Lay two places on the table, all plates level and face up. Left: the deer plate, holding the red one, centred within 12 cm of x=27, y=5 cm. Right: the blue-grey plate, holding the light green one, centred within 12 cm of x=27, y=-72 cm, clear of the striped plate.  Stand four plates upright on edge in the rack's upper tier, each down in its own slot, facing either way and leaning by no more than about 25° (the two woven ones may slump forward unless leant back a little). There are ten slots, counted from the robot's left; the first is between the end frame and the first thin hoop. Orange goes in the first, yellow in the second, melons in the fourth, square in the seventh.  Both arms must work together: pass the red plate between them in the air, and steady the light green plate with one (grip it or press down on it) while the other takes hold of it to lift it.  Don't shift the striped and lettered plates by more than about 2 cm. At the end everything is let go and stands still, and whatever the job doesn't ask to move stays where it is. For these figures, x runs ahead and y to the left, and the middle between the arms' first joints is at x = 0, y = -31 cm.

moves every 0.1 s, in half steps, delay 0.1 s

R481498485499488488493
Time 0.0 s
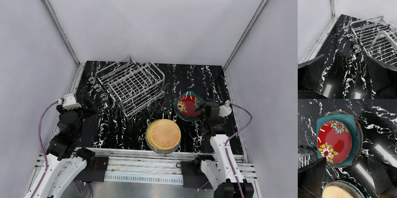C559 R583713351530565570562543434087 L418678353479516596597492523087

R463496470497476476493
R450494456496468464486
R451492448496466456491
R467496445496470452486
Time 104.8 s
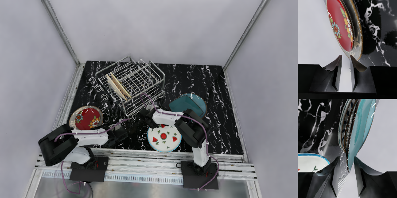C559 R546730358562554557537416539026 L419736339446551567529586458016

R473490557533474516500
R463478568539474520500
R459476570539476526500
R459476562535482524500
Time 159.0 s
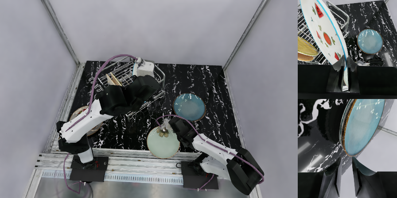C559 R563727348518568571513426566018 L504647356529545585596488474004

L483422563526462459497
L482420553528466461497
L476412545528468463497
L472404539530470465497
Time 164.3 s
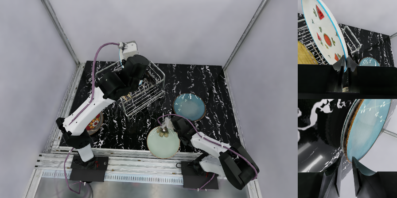C559 R565733352518568571513427567018 L493644380509535593596473501004

R500498504 L490484506502504492497
L484484509502504492497
L482484511502504492497
L484484507504504492497
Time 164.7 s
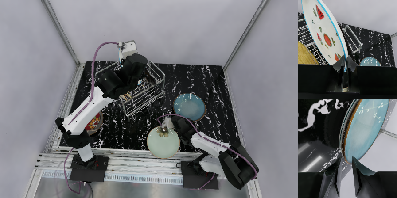C559 R565732353517568571512427567018 L492645382509536593596473501004

L492482502504504492497
L496482498504504492497
L500480496504504490497
L500480498504504490497
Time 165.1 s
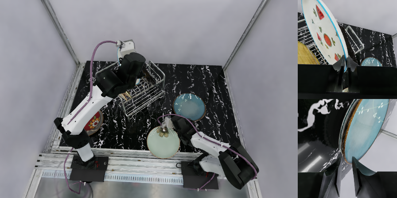C559 R565732353517568571512427567018 L490645383509536593596473501004

L498480498504502490497
L498480498504502490497
L498480498506502492497
L498480498506502492497
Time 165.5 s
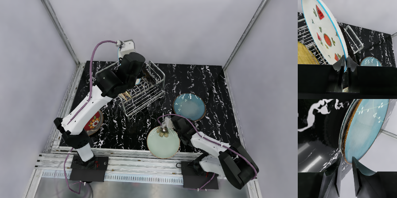C559 R565732353517568571512427567018 L490645383510536593596472500004

L498486498504500494497
L500496500
L504508504
L506512504
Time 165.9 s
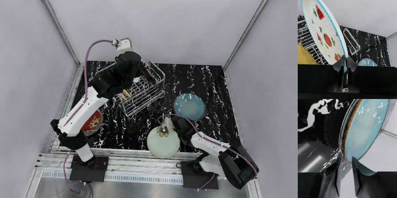C559 R565732353517568571512427567018 L489641382512533594595468499004

L506512504
L506512504
L506512504
L506510504
L504510504
L504510504
L504508502
hold
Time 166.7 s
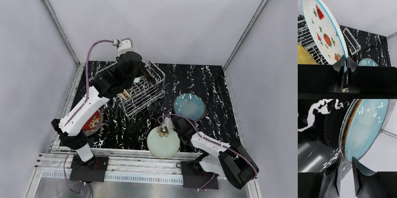C559 R565732353517568571512427567018 L490642382512534593595469499004

hold
hold
L498498498
L498496498
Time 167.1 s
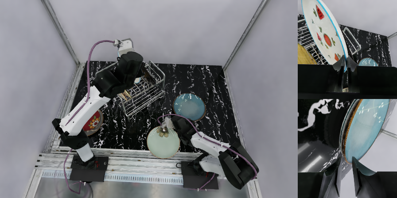C559 R565732353517568571512427567018 L490643383512534593595469500004

L498496498
L498496498
L498496498
L498494498
L498494500
R502506506 L500508500500500498497
R505510512 L500520500498498496497
R507514518 L500534502496498496497
R503512526 L500542500496498496497
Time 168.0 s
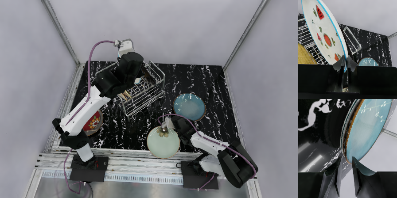C559 R566734353519569570512428568017 L491645383511536593595470500004

R499508530504496504500 L496532498
R496506532506496504500 L492520494502500492497
R494504534506494504500 L488510493506500490497
R494506534504494502500 L488508491506500490497
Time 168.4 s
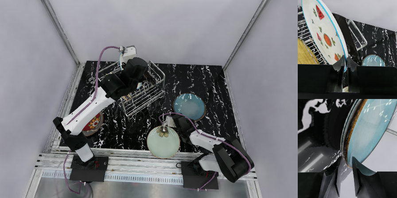C559 R568737355520569569514428568017 L491655383509540591596473502004

R493502528504494502483 L486512491506500490497
R491496522504494504483 L486516491506500492497
R489492519504494504488 L488520493506500492497
R489492517504496506488 L488522495506500494497
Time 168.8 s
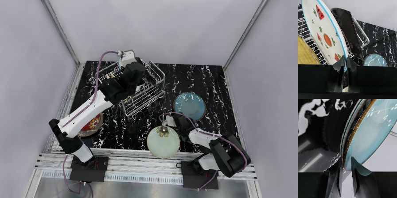C559 R568738357520569569512428568013 L490659382510540591596471503004

R489492517504496506488 L488520495506500494497
R489492517504496506490 L490518496506500494497
R491492516506496506490 L490514496504500496497
R491492514506498506490 L490504496504500496497
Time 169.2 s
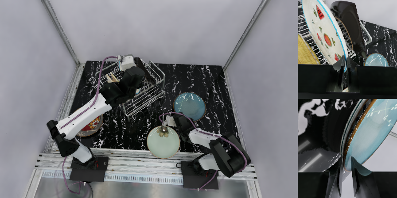C559 R568738357520569569511428569013 L489664381510539591595470502004

R491492512506498506490 L490504496
R490492510504498504490 L490508496
R490492508 L490512496
R490492508 L492514496
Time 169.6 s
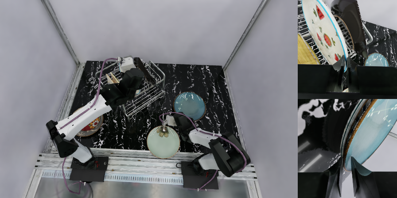C559 R568738358519569570512428568013 L489665381510539592595469502004

R492492506 L492514498
R492492506 L494512498
R492492506 L494510498
R494494506 L494510498
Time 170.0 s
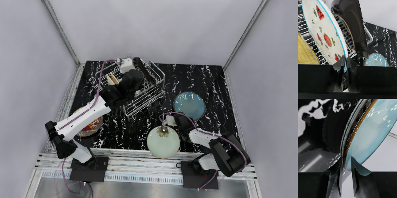C559 R568738358519569570512428568012 L489666381510538592595468502004

R498494504 L494510498
R500494502 L494510498
R502496502 L494508500
R502496502 L496506500
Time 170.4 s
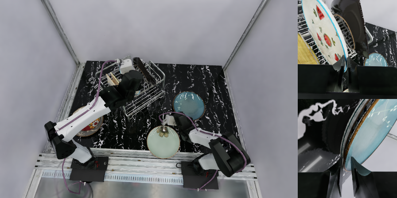C559 R567738359517569570512428568012 L489666381511537592595468502004

R504496502 L496504500
R504496500 L498504500
R502496500 L498504500
R502496500 L498504500
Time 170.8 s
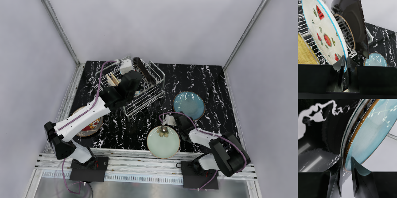C559 R567738359517569570512428568012 L489666381511537592595467502004

hold
R504498500 L498504500
R502498500
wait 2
R504498500
R504498500502502500514 L498504500500500502516
R502498500502502500508 L498504500500500502516
R502498500502502500507 L498504500500500502514
R506504494 L502516494494502504500
R506504496 L504526492492502506500
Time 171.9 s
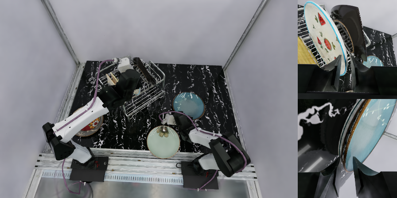C559 R567737360517568571514427567021 L488663382511533594594465501018

R506502496 L504528492492502506500
R506502496 L504528492492502506500
R504498490 L504522494492502506500
R503494486 L504514496494500504500
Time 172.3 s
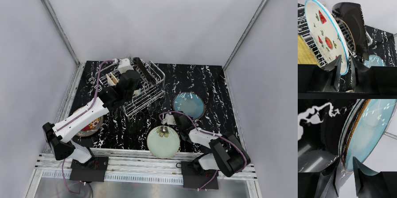C559 R567737359517568571514427567020 L487665382511535593594467502018

R503492486 L504508500
R503490482 L506502502
R501490482502500496500 L508500502
R503492484 L508500502
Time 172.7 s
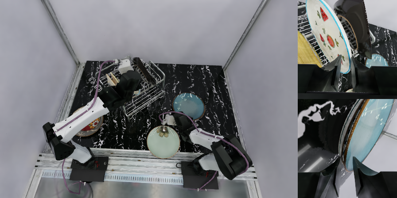C559 R566736358516569571514427567020 L487667381510537592595469502019

R505492488506502494500 L506496502
R509496488510504492500 L504490500
R509502486512502491500 L502486500
R509508486512502491500 L502488500
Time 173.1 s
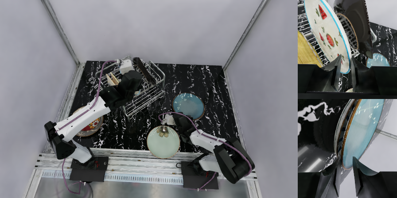C559 R566733358517564575513423563020 L487668381509538592595470503019

R509508488510502494500 L500492500
R508506492506502496500 L500496500
R508508492 L500496500
R506510492 L500496500
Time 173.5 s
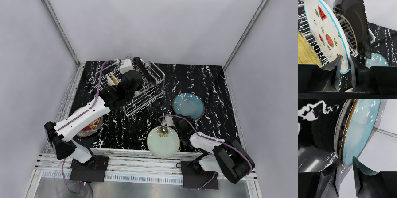C559 R566732357518560578513420558020 L487667381510538592595469503019

R506510490 L500496500
R506512490496500494500 L500496500
R504510492496498496500 L500496500
R504508494 L500496500
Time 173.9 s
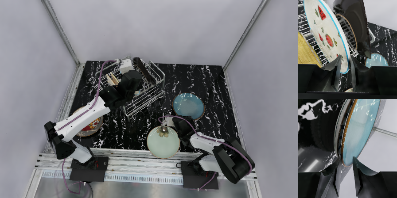C559 R566732357519559579513419558020 L488667381510538592595469503019

R504508494 L498496500
R502508494 L498496502
R502508496
R500506496
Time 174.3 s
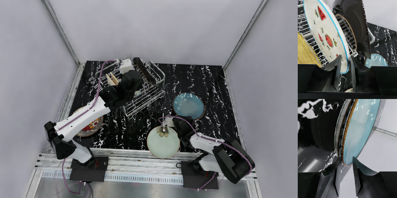C559 R567733357519559579512419558020 L488667381510538592595469502019

R500506496
R500506496
R500506496
R500506496
R500506496
R500504498
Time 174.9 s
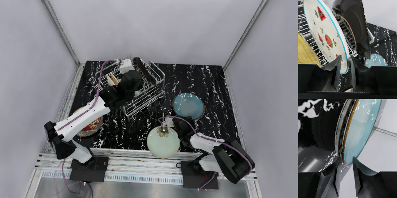C559 R567733357519559578511419558020 L488667381510537592595469502019

hold
hold
hold
hold
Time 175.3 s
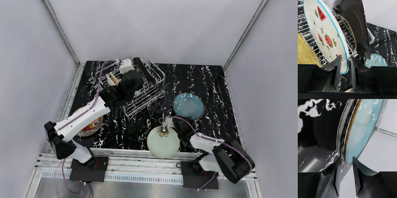C559 R567733356519560578511420559020 L488667381510537592595469502019

hold
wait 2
L497494484
L497488470
R500498504500500500494 L492482454
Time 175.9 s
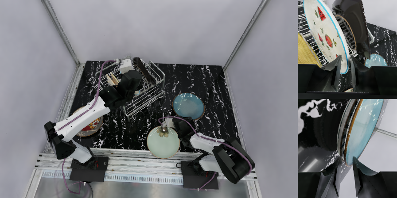C559 R567734356519560578511420559020 L488666381510537592595468502019

R500496504500500500494 L491484444
R498496504 L492492454
R500498506 L490498462
R500498506 L490504468496496504500
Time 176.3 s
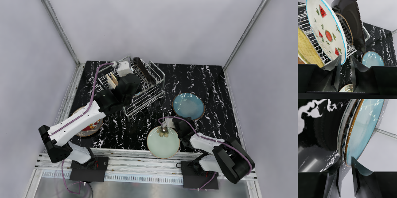C559 R567734356518561577511420560014 L487662374512535593594467500019

R500498508 L493504470496498504500
R498500508 L491498470
R498500510 L489496475
R498500510 L491498476
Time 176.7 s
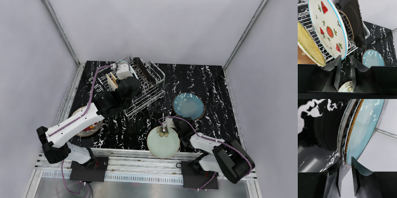C559 R567734356519561577510421560014 L487661370512536593594467501019

R498500510 L493502480
R499502514 L495504486
R499504518 L496502490
R499502518504502502486 L496502494
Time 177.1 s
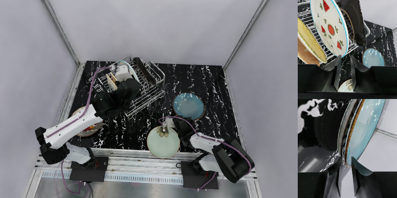C559 R567734357519561577510421560014 L486661368511536593595467501019

R497500516504502502486 L498500494
R495496512504500502493 L498500494
R496504506 L498500494
R496504506 L498500496
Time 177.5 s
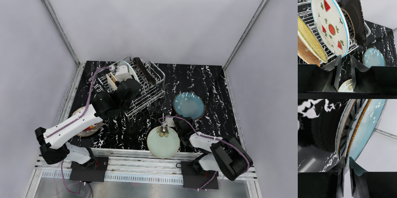C559 R567734358519560578509420559005 L486661368511536593595468501019

R496504506
R496502504
R496502504
R496502502
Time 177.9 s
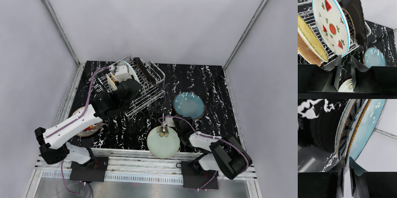C559 R567734358520560578508420559005 L486661367510537592595468502019

R496502502
hold
hold
hold
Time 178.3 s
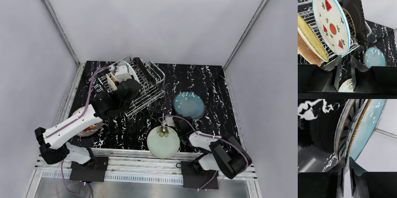C559 R567734359520559578510420559005 L486661367510537592595468502019

hold
hold
hold
hold
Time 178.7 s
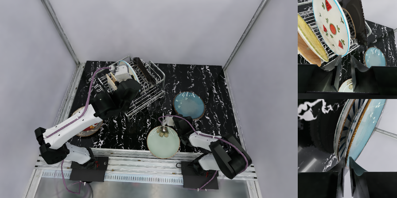C559 R567734359520559578511420559005 L486661367510537592595468502019

hold
R498482498506500500496
R498460500514500497496
R500436500520500497496
R502414500528500495496
R504418504528502493496
R509428512528504491496
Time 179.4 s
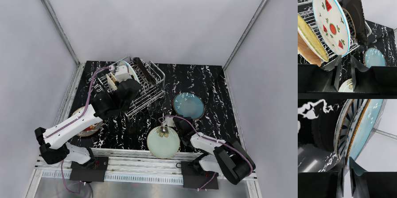C559 R566732357517560578511420559005 L486661367510537592595468502019

R513438515526506491496
R515442517526508491496
R513440519528508491496
R513438521528508493496
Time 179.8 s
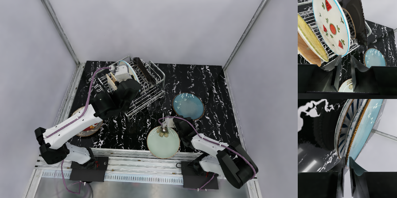C559 R566731356516560578510420560005 L486661367510537592595468502019

R513438521528508493496
R513442521528510493496
R515452517524510493496
R515466513518512495496
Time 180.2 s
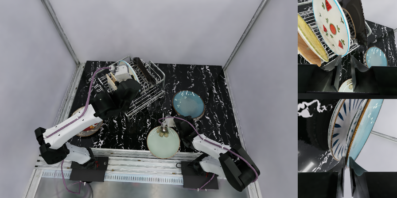C559 R565727357516556582508417555005 L486661367510537592595468502019

R512478509512510497496
R510486504508508498496
R506492502504506500496
hold
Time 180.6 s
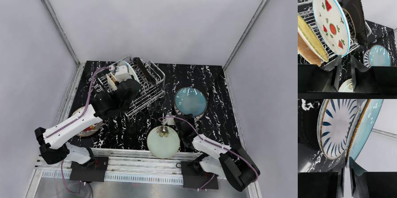C559 R567723358520550584508413549005 L486661367510537592595468502019

hold
hold
R498504500
R498504500
R498504500
R498504500
R498504500
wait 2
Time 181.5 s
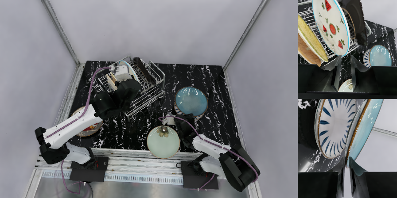C559 R567723358521549585509413548005 L486661368510537592595468502019

R509490476498508500496
R522478451496520500496
R529468437496526498496
R549466426498538496496
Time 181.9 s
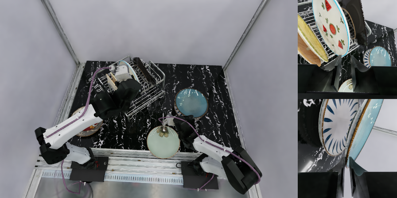C559 R567723355522551583511414550005 L486661368510537592595468502019

R566476417498546492496
R570494421495544488496
R580506414493548484496
R586506412493552482496
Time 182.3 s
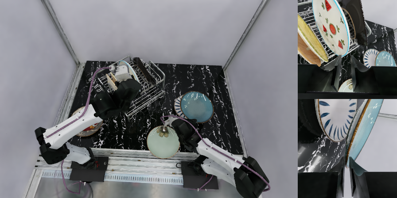C559 R571719346531552580522415547005 L486661368510537592595468502019

R577500428495544482496
R581496426497548480496
R586496422497552476496
R592506416495556474496
